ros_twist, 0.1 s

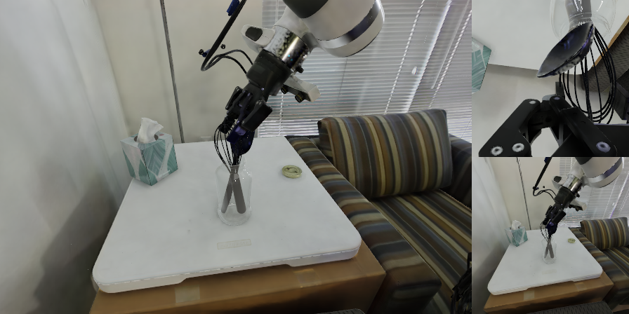R 663 196 234, 23 56 -80, -93 37 0, 52. Camera 315 476 434, 66 -57 -50, -66 -75 -2

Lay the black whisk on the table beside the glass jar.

twist: {linear: {x: -0.004, y: 0.009, z: 0.126}, angular: {x: -0.03, y: 0.03, z: 0.00}}
gripper: {position: 0.012}
